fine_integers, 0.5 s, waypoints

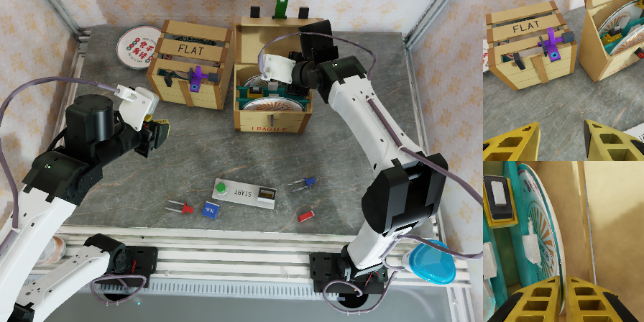R 470 -126 185, 53 29 -79, 85 -15 51, 4. L 300 178 249, 70 -36 -62, -45 -89 0, 37. Camera 10 -29 844, 32 2 -95, 3 -100 -1
46955,-12637,18516,20667,19396,9288,413,30046,17843,24891,25814,-6211,12549,3686

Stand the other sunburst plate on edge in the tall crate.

46980,-12589,18085,20846,19372,9269,0,30054,17837,24910,25807,-6214,12550,3568
